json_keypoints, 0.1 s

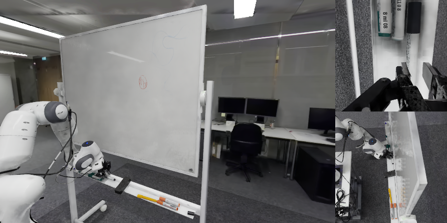R 571 132 39, 44 2 -90, 90 0 44, 25. Camera -181 -741 711, 89 44 -16, 44 -90 1
{"arm": {"points": [518.8, 129.8, 147.2, 551.0, 132.0, 29.5, 591.8, 131.9, 49.3]}}

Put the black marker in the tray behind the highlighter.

{"arm": {"points": [525.7, 129.2, 142.3, 562.0, 129.8, 25.8, 601.9, 130.0, 46.9]}}
